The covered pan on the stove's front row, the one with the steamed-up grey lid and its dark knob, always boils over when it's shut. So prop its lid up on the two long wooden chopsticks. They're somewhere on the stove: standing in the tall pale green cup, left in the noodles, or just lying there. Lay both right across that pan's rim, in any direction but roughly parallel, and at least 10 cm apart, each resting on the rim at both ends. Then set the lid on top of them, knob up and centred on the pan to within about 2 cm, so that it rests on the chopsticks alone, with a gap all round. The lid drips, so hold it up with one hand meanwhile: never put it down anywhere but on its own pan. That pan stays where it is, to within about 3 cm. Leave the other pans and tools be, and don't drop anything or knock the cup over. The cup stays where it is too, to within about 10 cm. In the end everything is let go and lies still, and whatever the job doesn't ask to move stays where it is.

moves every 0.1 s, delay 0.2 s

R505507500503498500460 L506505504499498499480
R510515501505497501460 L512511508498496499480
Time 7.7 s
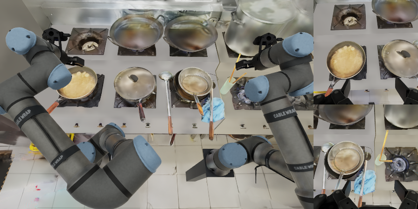C562 R614660389501589546600499501088 L405657388501588548600500498088

R522532502512493502460 L527523518495491498480
R532547503518490503490 L540534526492487497490
R543562503523486504461 L553545535490482496493
R551572503528484504477 L563553541488479495500
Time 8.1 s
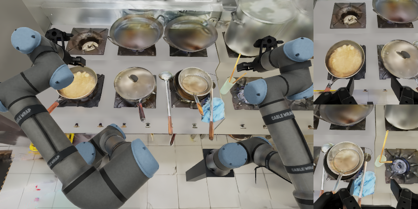C562 R616664389499587549600499504067 L408660389500589546600499502071

R555578503531482504489 L569558545487477495500
R558581502532481504489 L573561546487476494500
R556582504534481504500 L575563547487476494500
R554582505535480504500 L575562548487476495500
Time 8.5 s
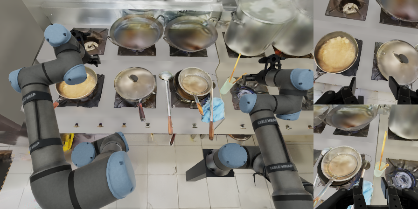C562 R627681391488575565599502517038 L422672398497593537598496518068

R546579512537479504500 L575563547487476495500
R538578519539478504500 L575563547486476495500
R521566529537479504500 L573564546486475495500
R506557537535480504500 L571564545486475494500
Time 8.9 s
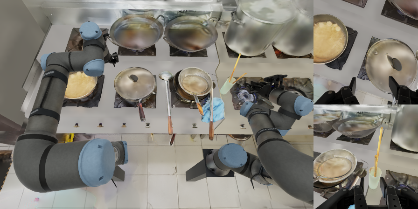C562 R639699395474555580595499532036 L439687410496597525592494538068

R496544537528484503500 L567567542486475494500
R489534534520489502500 L563569539486475494500
R488524523512493501500 L549570530487477494500
R491514514506496501500 L537569521488479495500
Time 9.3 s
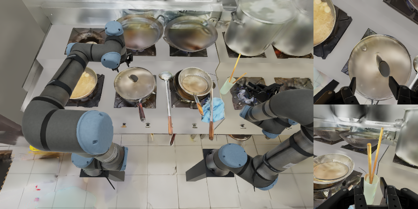C562 R643711403460532586589492544036 L456702420496599513582496557068

R494507508503498500500 L523559513491485496500
R497503504 L514549508494490498500
R498501502 L507533504497494499500
L504521502498497499500
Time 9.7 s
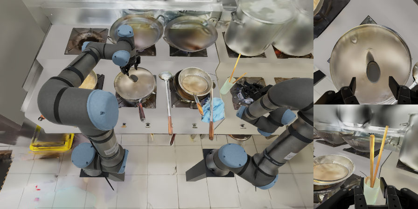C562 R641716407457525587587489547036 L466719426499600502570499571068

L502512500
L501506500
L501503500
hold
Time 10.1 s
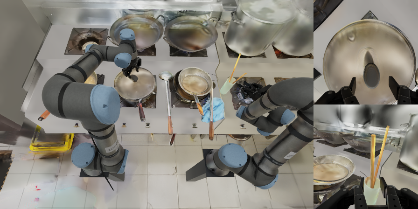C562 R640716407456525586587488547036 L467725427500600500568500573068

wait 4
R498502507 L499505500
R496504513501499499500 L499511501500499501500
R493506520 L499517501
R490508525502499498500 L499521501500498501500
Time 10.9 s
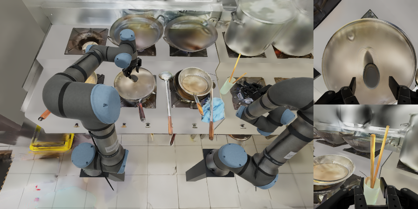C562 R640716408456525587587488547036 L468726427500600499568500574068

R488508527 L499523500
R487508528 L500523500
R487508526 L500517500
R487508525 L500511500
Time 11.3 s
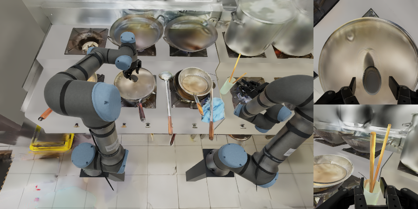C562 R638717413456524586587487548036 L467730427500600499567501575068

R490505518500500500464 L500506500500500500460
R493503512500500500464 L500502500500500500460
R496502507500500500464 L500500500500500500460
R498501504
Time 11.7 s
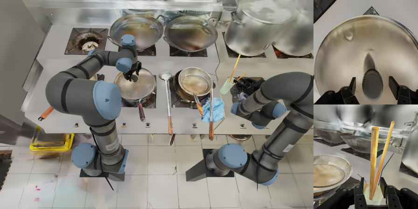C562 R636719419456524587587486548036 L467734427500600499566501575068

R499501502500500500477 L500499500500500500460
R499500501500500500492 L500498500500500500460
R500491499500500500493 L500492499500500500466
R500481497499500500493 L500485499500500500466
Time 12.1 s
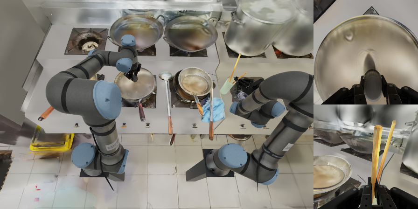C562 R635719420456524587587486548008 L467734427500600499566501575035

R500459494 L498468499500500500466
R500439491 L496453501
R500423488 L480444500
R500413486 L464440499
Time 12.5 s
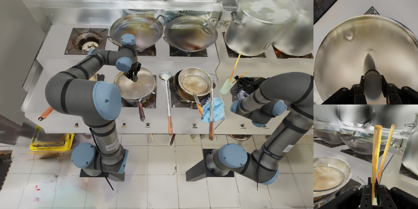C562 R635715420456524586587486548008 L467731427500600499566501575035

R500407484 L444450497
R500404484 L429460495
R499402484 L418472494
R497402484 L411481493
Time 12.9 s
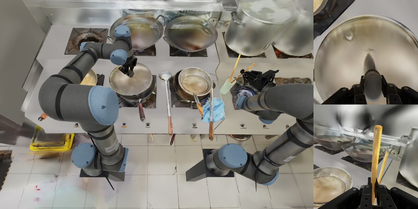C562 R635696418456525586587487548008 L460719427500600499566501575035

R473425488492504501493 L408487492
R450448492485508502493 L406490492
R426481497477512503493 L405491492
R410506500472514503493 L405491492
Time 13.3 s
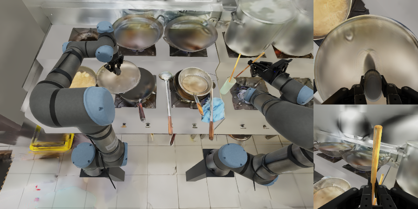C562 R633674415457526586587488547008 L439714426500600499566501575035

R401524502469515503493 L405492492
R397534502467516503493 L405492492
R395539503467516503493 L405492492
R395540503467517502493 L405492492
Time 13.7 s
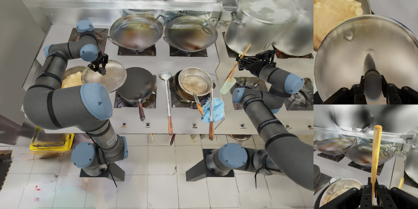C562 R612672417465544583592500539008 L416713424500600499566501575035

R394540503467517502493 L411491493
R393538504467517502493 L417492494
R393538504467517502493 L432494495
R392539505466517502493 L446495496
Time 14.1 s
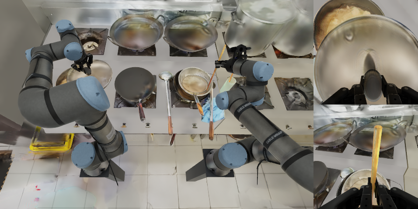C562 R587682419473565571596513524008 L394711423500600499566501575035

R392540505466517503493 L464496497
R392540505466517503493 L478496498
R392540505466517503493 L488497499
R392540505466517503493 L493497500
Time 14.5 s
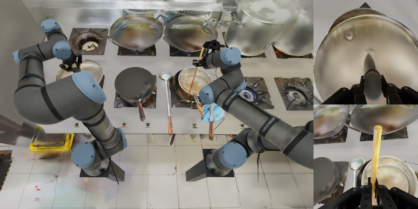C562 R561691421480582553598520506008 L380710422500600499566501575035

R391541505466517503493 L496497500
R391541506466517503493 L498498500
R391541506465517503493 L499498500
R392540506465517503493
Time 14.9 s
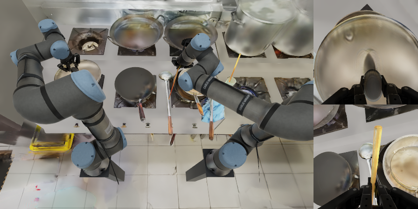C562 R534701423483594531597522486008 L378710422500600499566501575035

R395544505464517504493
R399548505464517504493
R413560504462518504493
R427571503461519504493
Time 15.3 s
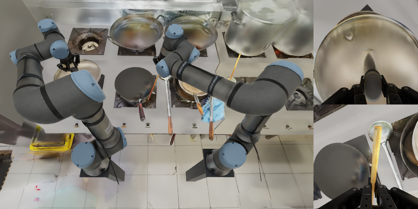C562 R508711425482598505592518467008 L378710422500600499566501575035

R450577501463518504493
R469579501467517503493
R483567500475512502493
R492555500483508502493
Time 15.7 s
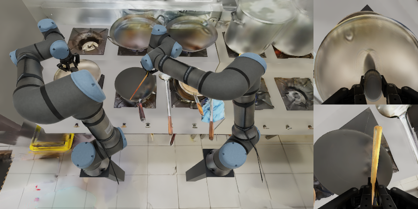C562 R489727426478595478586508449008 L378710422500600500566501575035

R497537500490505501493
R500522500495503501493
R501512501498502501493
R502506501
